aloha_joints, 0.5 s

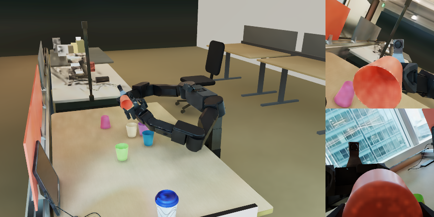R joints -82 45 82 -87 -116 32 5, 629 -71 265, 29 93 23, 89 -17 -43, 63. L joints 75 -43 -68 89 115 -26 -15, 625 67 279, 28 -94 21, -88 -17 44, 98. Torso joints 180. Base. Camera 1055 1736 878, -34 -88 -34, -93 36 0
[1.311, -0.750, -1.193, 1.553, 2.013, -0.455, -0.258, 0.98, -1.427, 0.779, 1.432, -1.520, -2.022, 0.560, 0.086, 0.63, 0.180, 0.000, 0.000, 0.000]

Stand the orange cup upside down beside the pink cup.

[1.447, -0.761, -1.306, 1.714, 2.003, -0.107, -0.425, 1.00, -1.520, 0.908, 1.506, -1.570, -2.036, 0.405, 0.354, 0.58, 0.180, 0.000, 0.000, 0.000]
